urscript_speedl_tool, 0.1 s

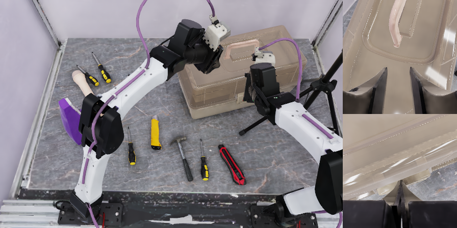R 246 806 551, 5 60 80, 100 2 -8, 0. L 124 728 616, 75 47 46, 52 2 -86, 31. Camera 962, -2 87 50, 100 3 0

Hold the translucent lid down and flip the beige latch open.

speedl(in_tool([0.000, 0.000, 0.000, 0.00, 0.00, 0.00]), a=5) # right
rq_move(255) # right
speedl(in_tool([0.000, 0.000, 0.000, 0.00, 0.00, 0.00]), a=5) # left
rq_move(169) # left
